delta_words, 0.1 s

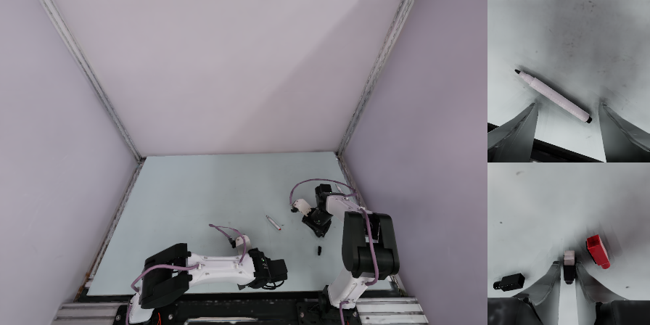R 284 850 370, -13 99 8, 58 1 81, 16. L -11 847 215, -20 87 46, 91 -1 41, 60. Camera 864, -3 74 68, 100 3 0

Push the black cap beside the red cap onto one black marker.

R down 2 away 1 tipaway 1 tipleft 1 close 16 L left 7 down 4 away 2 tipleft 1
